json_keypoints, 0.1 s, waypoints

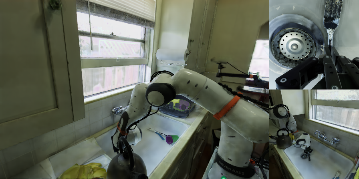R 581 56 -161, 7 -4 -100, 85 -52 8, 9. Camera 13 621 609, 64 -72 -28, -74 -67 3
{"arm": {"points": [572.3, 60.5, -41.1, 568.5, 63.1, -161.9, 592.8, 48.3, -159.6]}}

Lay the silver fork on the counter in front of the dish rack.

{"arm": {"points": [546.8, 25.6, 32.9, 547.2, 25.5, -87.5, 564.8, 15.1, -85.7]}}
